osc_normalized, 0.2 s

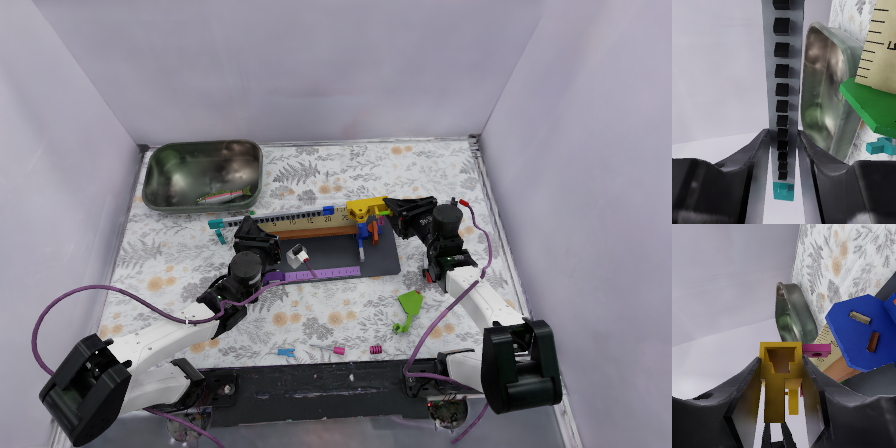R 391 -188 192, 88 34 -33, -32 -8 -94, 33. L 346 153 202, 97 -14 -19, -20 -1 -98, 22. Camera -81 -27 966, 48 -3 -88, -4 -100 1

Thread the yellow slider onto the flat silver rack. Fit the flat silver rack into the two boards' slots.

[-0.029, 0.041, -0.026, 0.011, 0.013, 0.006, 1.00, 0.000, 0.000, 0.000, 0.000, 0.000, 0.000, 1.00]
